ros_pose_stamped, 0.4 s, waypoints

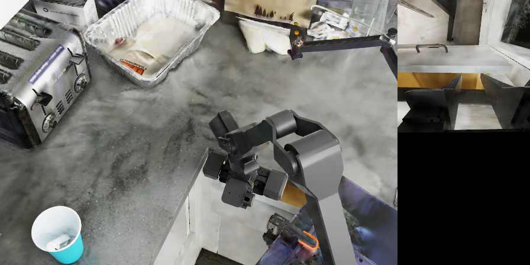R 339 -197 -18, -1 -20 -98, 96 27 -6, 37. Camera 69 317 1022, 36 -44 -82, -78 -63 0
pose: {position: {x: 0.3388, y: -0.1967, z: -0.0183}, orientation: {x: 0.598, y: 0.795, z: -0.084, w: 0.057}}
gripper: {position: 0.0374}

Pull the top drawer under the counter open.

pose: {position: {x: 0.3431, y: -0.2192, z: -0.0215}, orientation: {x: 0.599, y: 0.794, z: -0.078, w: 0.066}}
gripper: {position: 0.0381}
